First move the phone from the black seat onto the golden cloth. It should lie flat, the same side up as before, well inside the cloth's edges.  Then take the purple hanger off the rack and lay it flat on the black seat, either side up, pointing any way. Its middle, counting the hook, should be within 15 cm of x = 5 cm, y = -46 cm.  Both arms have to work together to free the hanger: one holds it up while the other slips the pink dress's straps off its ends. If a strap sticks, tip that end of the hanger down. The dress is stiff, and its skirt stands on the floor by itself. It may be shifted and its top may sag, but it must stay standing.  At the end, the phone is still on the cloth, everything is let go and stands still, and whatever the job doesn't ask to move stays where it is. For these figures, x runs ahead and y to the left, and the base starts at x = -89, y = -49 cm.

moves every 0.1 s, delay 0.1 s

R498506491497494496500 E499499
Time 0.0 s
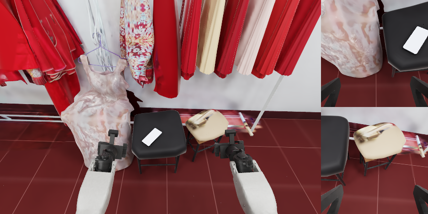C545 R584683361507559581599486502089e578656208 L440686359494562578599514497089e447656208 E500544

R499511481494488492500
R501515474493485489500
R506516473493486489500
R506515474493485489500
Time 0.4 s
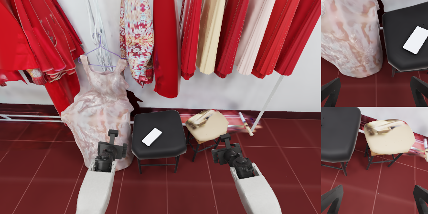C545 R579687354499564577596478520089e588654204 L440686359494562578599514497089e447656208 E500544

R504513476493485489500
R502513476493485489500
R503513476493485489500
R504513476493485488500
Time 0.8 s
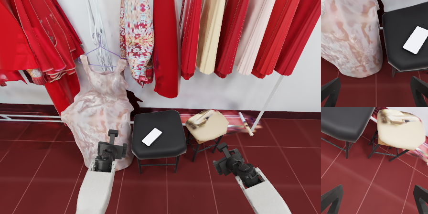C545 R578692344492571570585469542089e605649200 L440686359494562578599514497089e447656208 E500544

R505512477493486488500
R504512478493486489500
R503511478494485489500
R503511479494485489500
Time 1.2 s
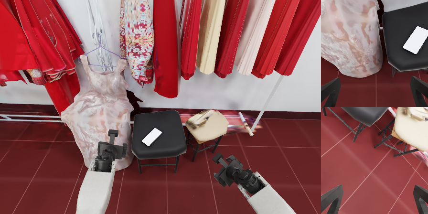C545 R576699333488579560569463563089e619642200 L440686359494562578599514497089e447656208 E500544

R503510480494485489500e526483505
R503508482494485490500e523485507
R501508482495485490500
R501509481495485490500
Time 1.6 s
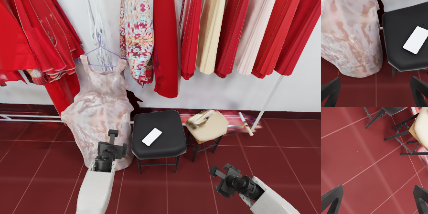C545 R574705323487586549547462580089e629636201 L440686359494562578599514497089e447656208 E500544

R502509482494485489500
R502508484494485489500
R502507486495485490500
R502507486496486490500e510491511
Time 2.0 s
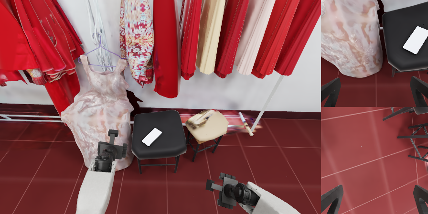C545 R572711312490592537523466591089e636630206 L440686359494562578599514497089e447656208 E500544

R502508484495486490500e507493510
R498509483495485490500
R497509482494485491500
R500507486495485490500
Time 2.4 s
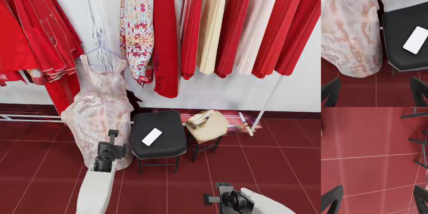C545 R570716302495596526498474596089e639627210 L440686359494562578599514497089e447656208 E500544

R500508487495485490500
R500507489496485490500
R498508486495486491500
R499509486495487491500e497503507
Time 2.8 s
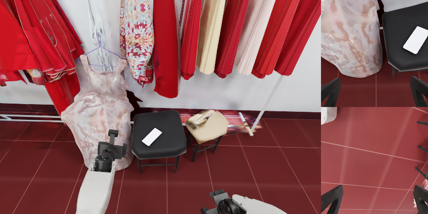C545 R569720293503598518473484595089e640626215 L440686359494562578599514497089e447656208 E500544

R500507490496489492500
R499507492497491494500
R497502500499495498500
R498501500499496498500
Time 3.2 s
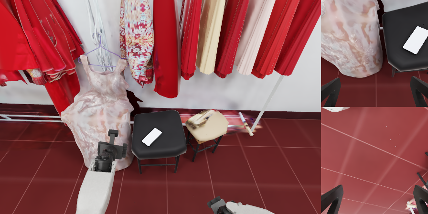C545 R569724286511599512457493590089e640626217 L440686359494562578599514497089e447656208 E500544

R500503498499496497500
R499502500499496497500
R498503498499496497500
R498502498499496497500
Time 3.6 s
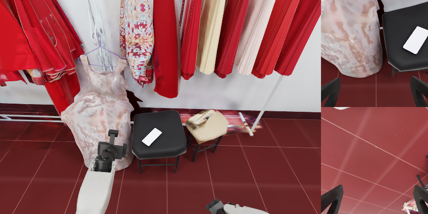C545 R569725284514598511452497588089e639626218 L440686359494562578599514497089e447656208 E500544

R499502499499496497500
R499502500499497498500
R500500503
R500499505
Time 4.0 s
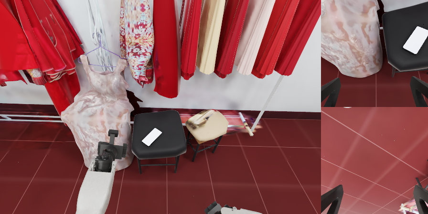C545 R568726282516598509447501585089e639627219 L440686359494562578599514497089e447656208 E500544

R500499505
R500499505
R501499505
R501499504
R500499503
hold
B505502502
B510504504
B514505505
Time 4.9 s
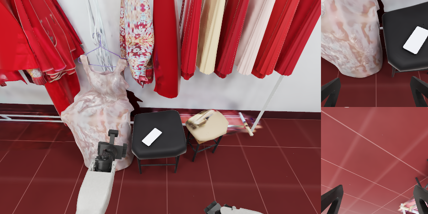C545 R568726283517598509447501585089e638627220 L440686360494562578599514497089e447656208 E500544

B517507506
B518507506
B519508506
B519508506
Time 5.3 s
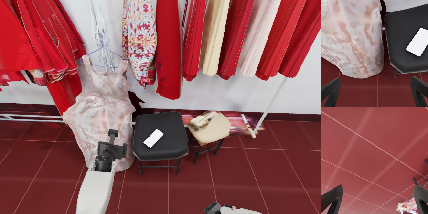C545 R571724285517598510446501584089e642625223 L443685361493562578599514498089e451654210 E500544

B519508506
B519508506
B519507506
B519507506
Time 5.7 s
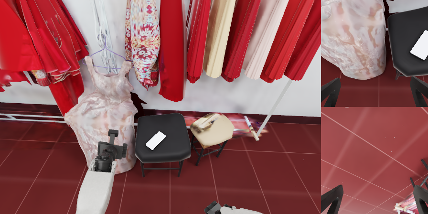C545 R573725288517598509447501585089e643626225 L446685366494562578599514497089e452655214 E500544

B519507506
B519508506
B519508506
B518508506
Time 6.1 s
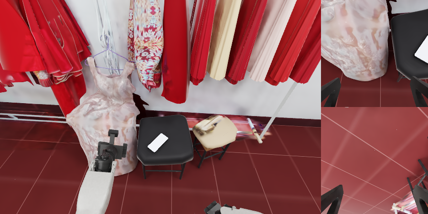C545 R576724285517598509447501585089e646625222 L448685362493562578599514498089e455654210 E500544

B518508506
B518508506
B519508506
B519508506
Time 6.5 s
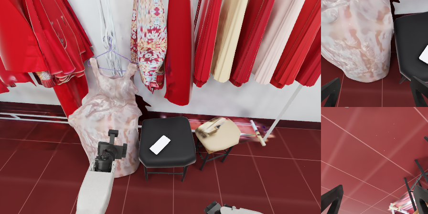C545 R568724284517598509447501585089e639625221 L441685361494562578599514497089e447654210 E500544

B519508506
B519508506
B519508506
B519507507
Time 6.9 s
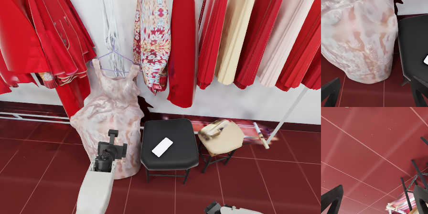C545 R571720283517598509448501586089e640621219 L444680362495562579599514496089e448650211 E500544

B519507507
B519507506
B519508506
B519508506
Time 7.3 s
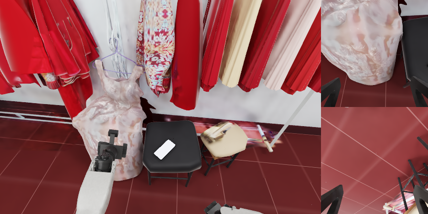C544 R574722287517598509448501585089e644623224 L447683365494562578599514497089e452652214 E500544

B519508506
B519508506
B519508506
B519508506
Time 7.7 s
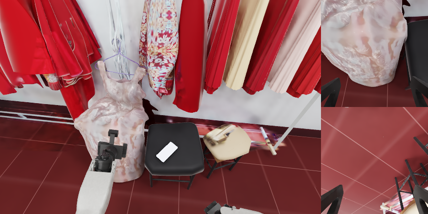C546 R571729283517598510447501585089e641630220 L443690359493562578599514498089e450659208 E500544

B518508506
B518507506
B518507506
B519507506
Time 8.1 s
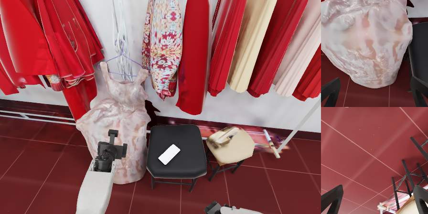C546 R571726281517598509447501585089e641627218 L444686358494562578599514497089e450656207 E500544

B519508506
B519508506
B519508506
B519508506
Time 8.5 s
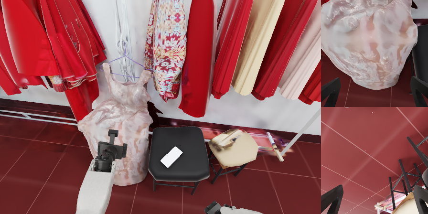C545 R572723287517598510446501584089e642624224 L444683363493562578599514498089e451653211 E500544

B519508506
B519508507
B519507506
B519507506
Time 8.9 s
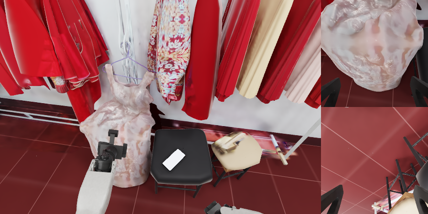C546 R569729287517598509447501585089e639630224 L441690364494562578599514497089e448659213 E500544

B519507506
B519508506
B519508506
B519508506
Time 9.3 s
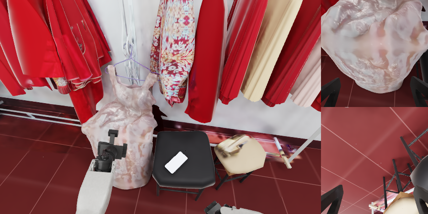C545 R571722287517598509447501585089e641623224 L443682364494562578599514497089e450652213 E500544

B519508506
B519508506
B519508506
B519507506
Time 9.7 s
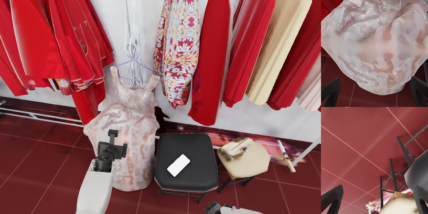C545 R572719289517598509447501585089e642620226 L444680367494562578599514497089e451649215 E500544

B519507506
B519507507
B519508507
B519508506
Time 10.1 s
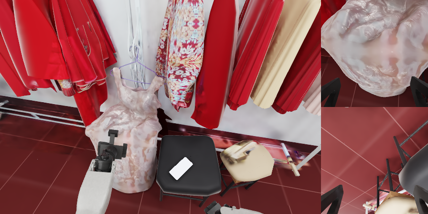C546 R571726283517598509448501585089e641627220 L444686361494562578599514497089e450656210 E500544

B519508506
B519508506
B519507506
B519507506
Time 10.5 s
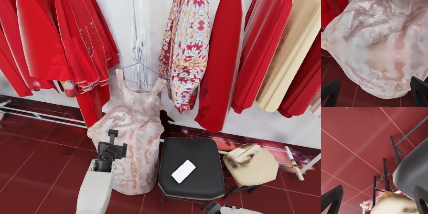C546 R571725283517598509448501585089e641626220 L444685361494562578599514497089e450655210 E500544

B519507506
B519508506
B519508506
B519508506
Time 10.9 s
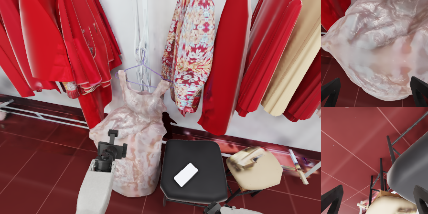C545 R570724288516598510446501584089e642625225 L442684363493562578599514499089e450654212 E500544

B519508506
B519507506
B519507506
B519507506
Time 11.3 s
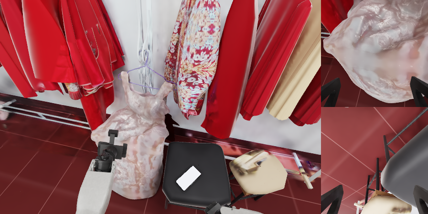C546 R570725282517598509448501585089e640626218 L444685361495562579599514496089e448655209 E500544

B519508506
B519508506
B519508506
B519508506
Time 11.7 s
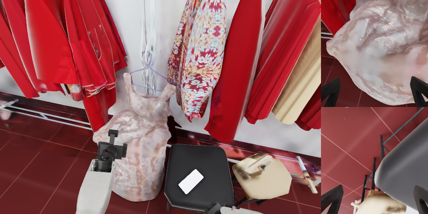C545 R573721288517598509447501585089e644622225 L445682365493562578599514498089e452651213 E500544

B519507506
B519507506
B519507506
B519507507
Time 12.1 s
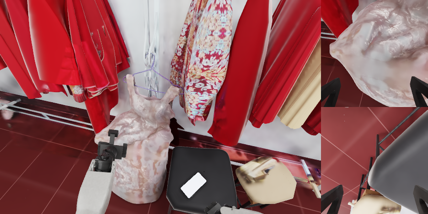C545 R571723286517598509448501585089e641624222 L444684364494562578599514497089e450653212 E500544

B519508506
B519508506
B519508506
B519508506
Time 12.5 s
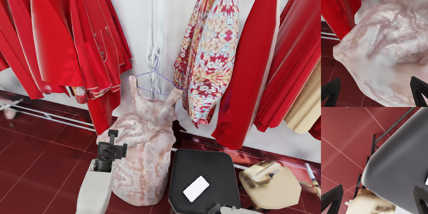C545 R573722287516598510446501584089e644623224 L445682362493562578599514498089e453652211 E500544

B519507506
B519507506
B519507506
B519507506
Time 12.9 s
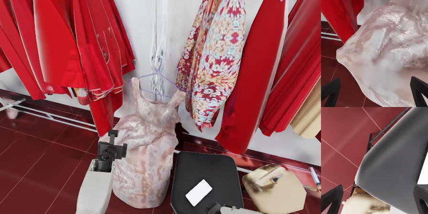C545 R570724285517598509447501585089e640625221 L443684362494562578599514497089e449654211 E500544

B519508506
B519508506
B519508507
B519508506
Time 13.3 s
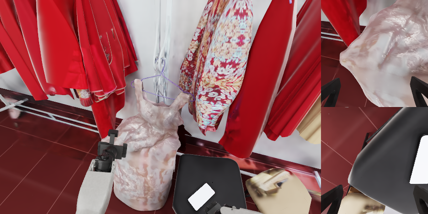C545 R577724286516598510446501584089e648625223 L449684361493562578599514498089e457654210 E500544

B519507506
B519507506
B519507506
B519507506
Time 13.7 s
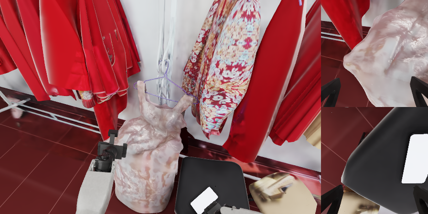C545 R574725286517598509447501585089e645626223 L446686362493562578599514498089e453655211 E500544

B519508506
B519508506
B519508506
B519507506
